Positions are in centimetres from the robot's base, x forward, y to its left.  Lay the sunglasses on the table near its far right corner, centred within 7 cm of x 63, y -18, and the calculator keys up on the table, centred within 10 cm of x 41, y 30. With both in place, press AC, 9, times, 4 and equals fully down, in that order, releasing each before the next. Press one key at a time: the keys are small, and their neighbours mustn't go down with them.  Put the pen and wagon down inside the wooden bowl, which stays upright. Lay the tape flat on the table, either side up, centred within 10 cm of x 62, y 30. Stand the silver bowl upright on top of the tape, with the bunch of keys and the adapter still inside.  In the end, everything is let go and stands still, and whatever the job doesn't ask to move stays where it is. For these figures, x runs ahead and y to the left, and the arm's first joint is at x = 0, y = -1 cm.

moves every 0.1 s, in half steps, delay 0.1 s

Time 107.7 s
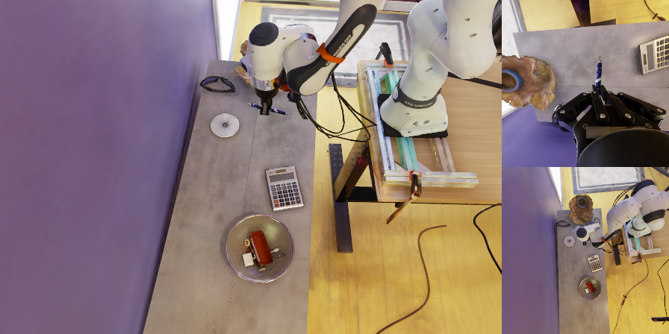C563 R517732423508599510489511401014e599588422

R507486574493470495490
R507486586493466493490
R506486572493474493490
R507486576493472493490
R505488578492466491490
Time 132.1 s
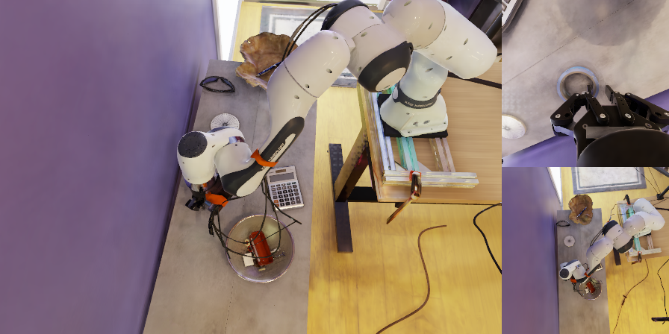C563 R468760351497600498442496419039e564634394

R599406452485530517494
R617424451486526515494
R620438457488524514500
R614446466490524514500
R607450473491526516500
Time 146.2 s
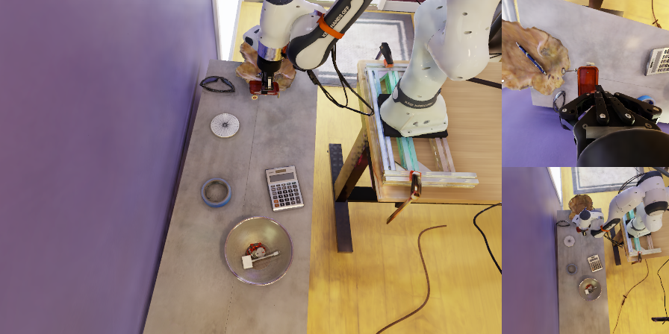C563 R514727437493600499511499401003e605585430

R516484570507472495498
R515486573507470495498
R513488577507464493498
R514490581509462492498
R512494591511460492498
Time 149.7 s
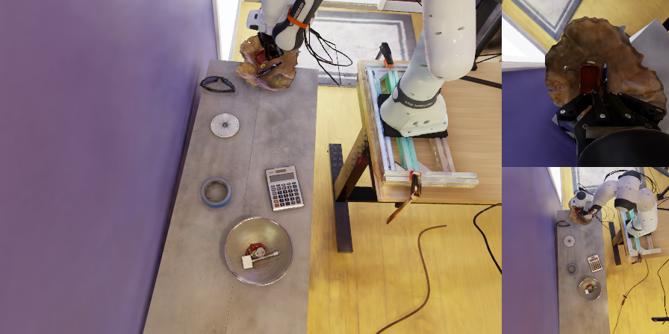C563 R520752500499599516561513422017e580601447

hold
hold
hold
hold
hold
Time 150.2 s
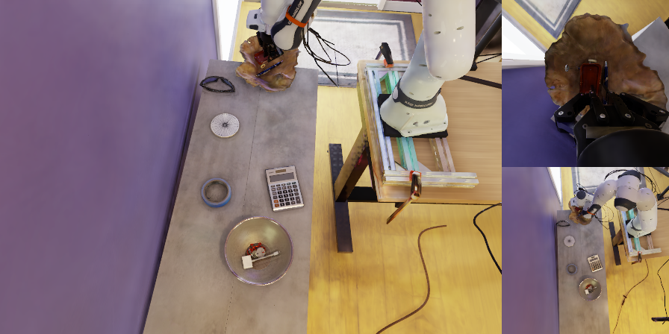C563 R519753500498599514562512422022e580601447

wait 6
R501462494
R502426486
R499416458498502500500
R500416431496504499500
R505428410496508499500
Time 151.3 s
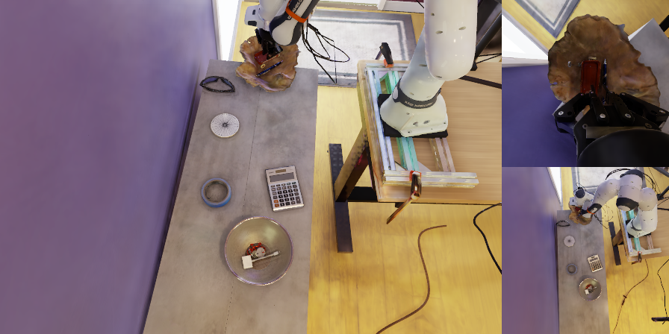C563 R517747498499599513562511422022e583599446

R511450399495510497500
R514468394495510497500
R517478396495510497500
R517484422498510498500
R515484422496510499500
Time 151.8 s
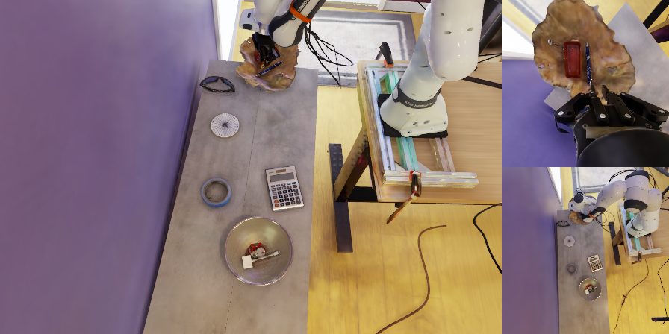C563 R515740480501600508559506420022e589593440

R512484417496510499500
R510482405494512499500
R511482421496510499500
R510482415494512499500
R509482413494512499500
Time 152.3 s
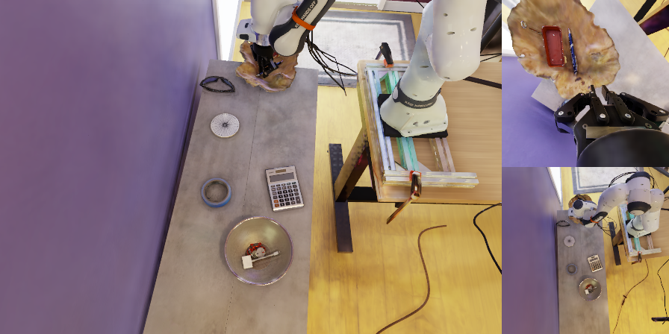C563 R514739466503600504557502418022e591592436

R508482403492514499500
R511484423494510499500
R510482419494510499505
R510482417494512499505
R510482407494514499505
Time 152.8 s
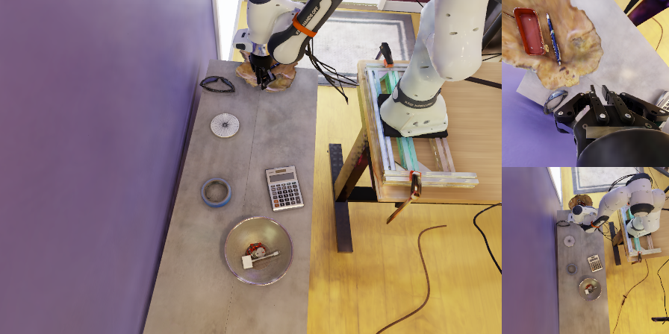C563 R513738452504600499553497415025e592591433

R511484425496512499500
R509484421496512499500
R508484419496512499500
R507482410493514497500
R506484428496512499500
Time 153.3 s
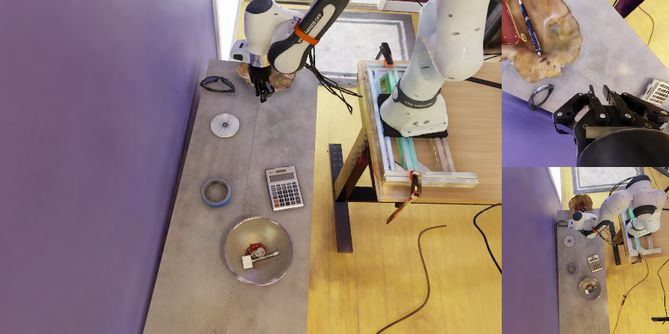C563 R512737436505600495549493413028e593590430

R503484424496512499500
R501484421496512499500
R497482411493512497500
R498484429496510499500
R498484427495512497500
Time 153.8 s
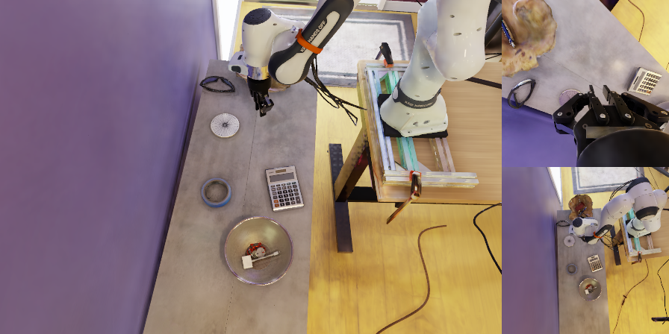C563 R511736421506599490545488412028e593590427

R497486423495512497500
R495486414495514497500
R496490430496512499500
R496492428495512497500
R495496424495512497500
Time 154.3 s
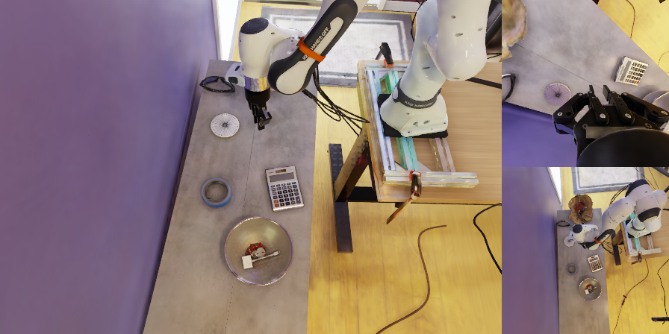C563 R510733406506599485542484410028e593590425

R491496414495512497500
R492500430497510496500
R491502426497512496505
R491504424495514495505
R489502415495514495500
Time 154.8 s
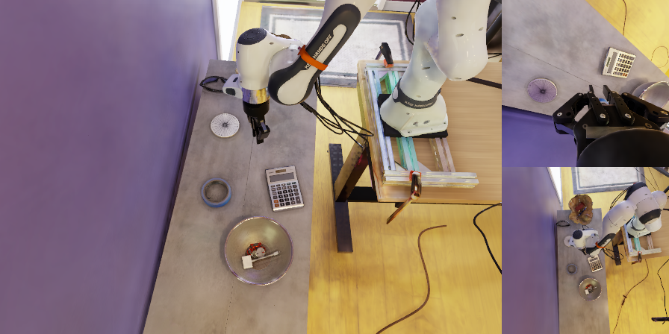C563 R509732392507598481538479410031e592591422

R492504432497512496500
R491506426497512496500
R491508422495512495500
R489508413495514495500
R490508431497512496500
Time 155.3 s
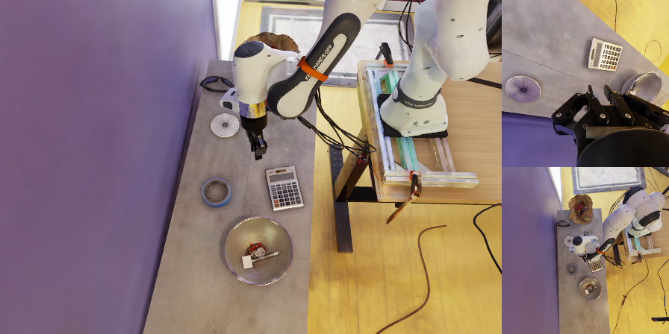C563 R508731377508597476533474409033e590593419

R489510427497512496500
R489512423495512497500
R487514413495514495500
R488514431497512496500
R487518427497512496500
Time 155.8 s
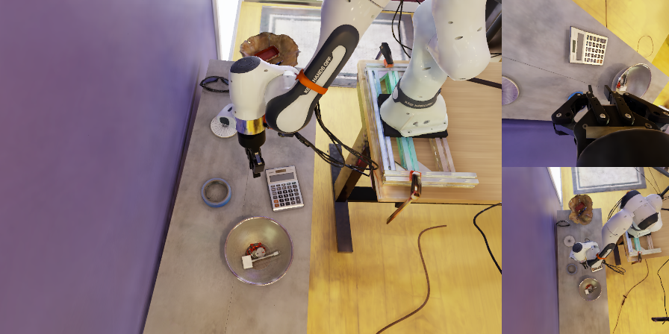C563 R507731362508595471529470409033e587595415

R487520425497512496500
R487520423496512499500
R486520429498512498500
R486520440498512500500
R485520450500512500500
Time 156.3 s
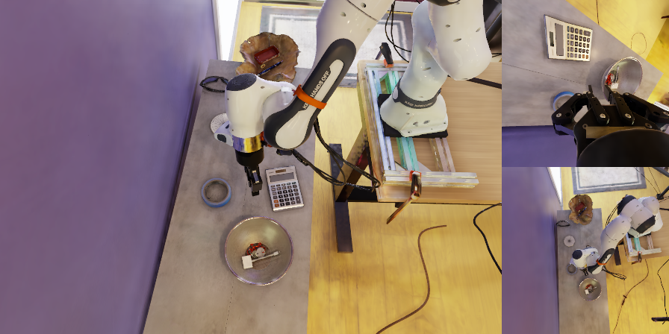C563 R506732349510594467525465410033e583599411

R487518460500512500500
R486518466500510502500
R487516472500510502500
R490516475500508502500
R490516477502508502500
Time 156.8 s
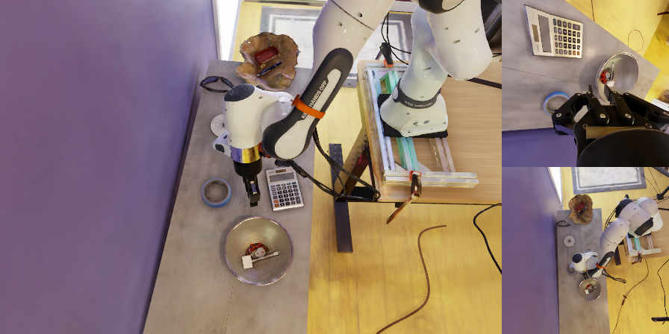C563 R505734342510593465523463410033e581601409

R490516479502508502500
R490514477502510502500
R491514483502508502500
R492512489502508502500
R493512495502508502500
